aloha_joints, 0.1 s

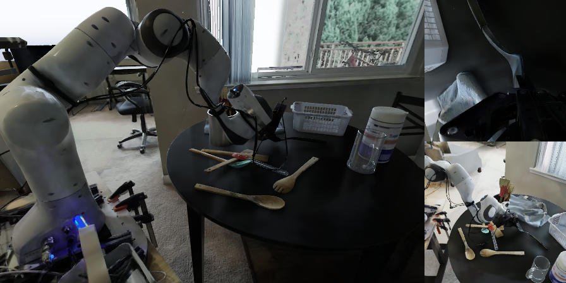R joints 1 53 -19 -90 -61 197 -31, 802 -88 59, 70 -7 -71, -72 -9 -69, 3. Camera -4 -582 491, 59 67 -45, 74 -67 -2
[0.011, 0.930, -0.336, -1.571, -1.070, 3.443, -0.537, 0.03]

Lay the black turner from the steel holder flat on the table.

[0.010, 0.930, -0.336, -1.569, -1.070, 3.443, -0.536, 0.38]
